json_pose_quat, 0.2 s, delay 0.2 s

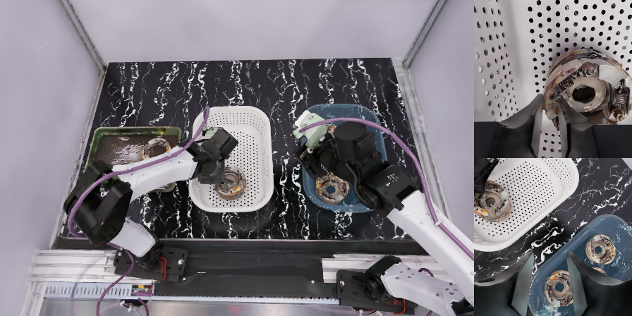R 250 -77 265, 59 64 -49, 80 -55 24, 41. L 245 160 61, 42 3 -91, 11 -99 1, 18. Camera -161 -2 973, 47 10 -88, 13 -99 -4
{"right": {"position": [0.250, -0.077, 0.265], "rotation": [0.135, -0.736, -0.452, -0.485], "gripper": 0.041}, "left": {"position": [0.245, 0.160, 0.061], "rotation": [0.005, -0.975, -0.057, -0.216], "gripper": 0.018}}

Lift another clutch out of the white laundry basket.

{"left": {"position": [0.263, 0.145, 0.139], "rotation": [-0.039, -0.964, -0.050, -0.258], "gripper": 0.000}}
